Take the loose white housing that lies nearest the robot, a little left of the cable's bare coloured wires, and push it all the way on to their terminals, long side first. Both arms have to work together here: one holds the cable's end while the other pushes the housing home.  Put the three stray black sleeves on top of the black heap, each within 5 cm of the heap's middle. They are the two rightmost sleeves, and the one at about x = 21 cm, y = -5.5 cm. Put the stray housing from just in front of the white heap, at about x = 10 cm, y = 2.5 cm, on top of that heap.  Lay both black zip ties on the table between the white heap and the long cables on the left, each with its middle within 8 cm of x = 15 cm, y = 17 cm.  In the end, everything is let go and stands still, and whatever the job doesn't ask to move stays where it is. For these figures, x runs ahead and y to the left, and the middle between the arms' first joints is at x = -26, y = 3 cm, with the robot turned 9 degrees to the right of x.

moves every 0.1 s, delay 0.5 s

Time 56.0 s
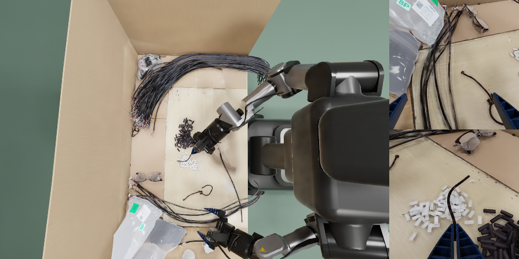C584 R501761245445562443428500569002e591703322 L510741174422557524530500595101e625701177

R506503465500491500499
R505503468500492500499
R503501479499495501499
R501507487500497501499
R502512490
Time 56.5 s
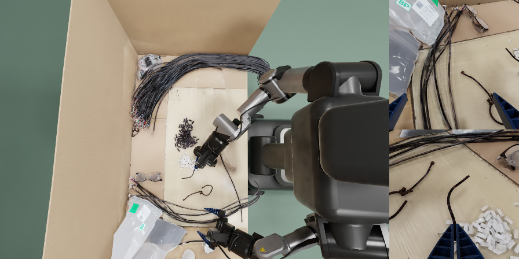C584 R505762227456562435417500556002e583703316 L510741174422557524530500595101e625701177

R502512489500498500499e488496495
R502510491e487495498
R501507496500498500499
R500506499
R499506501
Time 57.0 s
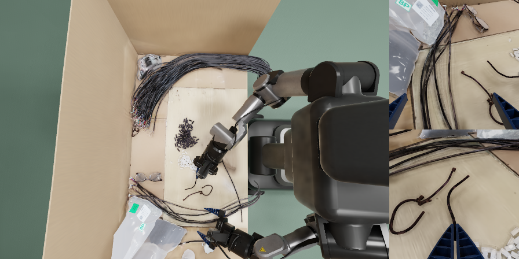C584 R506765217461562432413499549002e577701311 L510741174422557524530500595101e625701177

R500506500
R500505499
R500504498
R500504499
R500504499
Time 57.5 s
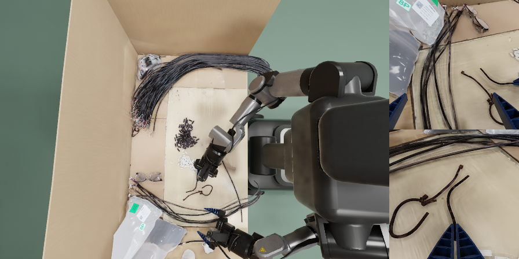C584 R507769215463562430412500547002e573700310 L510741174422557524530500595101e625701177

R500502499
hold
hold
hold
hold
